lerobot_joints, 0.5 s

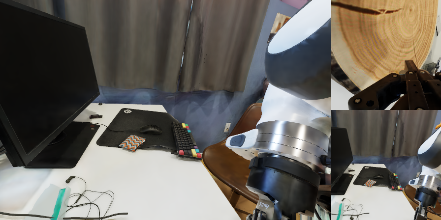R joints 7 5 57 -151 109 156 -57, 168 447 143, -17 66 -73, -20 70 68, 0. Camera 214 593 398, 62 -70 -36, -71 -69 12
{"j1.pos": 6.9, "j2.pos": 5.1, "j3.pos": 56.8, "j4.pos": -150.7, "j5.pos": 108.8, "j6.pos": 156.4, "j7.pos": -56.5, "grip.pos": 0}

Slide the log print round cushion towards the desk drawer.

{"j1.pos": 15.5, "j2.pos": 13.9, "j3.pos": 57.1, "j4.pos": -145.4, "j5.pos": 109.1, "j6.pos": 168.7, "j7.pos": -54.9, "grip.pos": 0}
